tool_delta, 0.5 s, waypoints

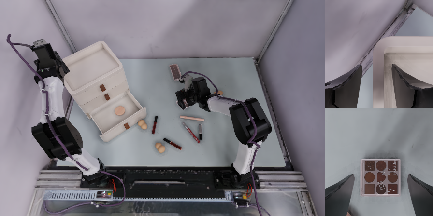R 102 902 596, -46 64 61, 80 0 60, 80. L -503 677 609, -52 51 68, 79 -1 61, 45. Camera 949, -2 86 51, 100 2 0

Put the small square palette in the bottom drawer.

R482501517500499500501 L500500500500500500499
